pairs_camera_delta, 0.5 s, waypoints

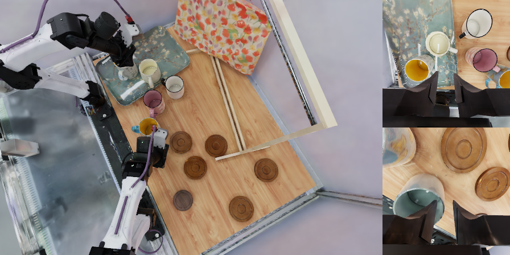R -133 130 840, 24 -15 96, 95 26 -20, 35. L -248 -277 770, 51 -9 86, 47 86 -19, 35. Camera 931, 0 -23 -97

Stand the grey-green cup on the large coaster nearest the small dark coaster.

R: position x=-1 y=+4 z=+22 rotation rx=-0.1 ry=-0.6 rz=+0.0 grip=-35 | L: position x=+0 y=+0 z=+0 rotation rx=+0.0 ry=+0.0 rz=-0.1 grip=-1
